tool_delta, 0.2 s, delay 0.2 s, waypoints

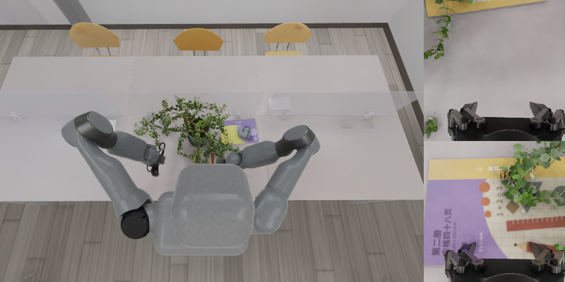R 31 1327 264, -28 96 2, 7 0 100, 89. L -320 1244 270, 0 100 0, -18 0 -98, 89. Camera 1338, 0 94 33, 100 0 0

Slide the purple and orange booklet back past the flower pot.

R544496514501500495499 L500500500500500500500
